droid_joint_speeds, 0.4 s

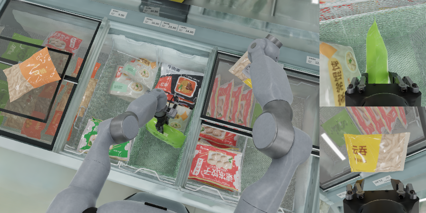R joints -131 -81 50 45 11 24 -41, 789 -295 208, 46 -25 -85, 49 87 1, 64. L joints -3 -90 116 -22 -57 -5 51, 510 66 -212, -17 -18 -97, -96 24 12, 46. Camera 101 -14 1254, 34 9 -94, 25 -97 0

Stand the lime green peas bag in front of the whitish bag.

[0.00, 0.01, 0.01, 0.00, -0.01, 0.00, -0.01, 0.29, 0.00, 0.00, 0.00, 0.02, 0.00, -0.02, 0.02, 0.33]
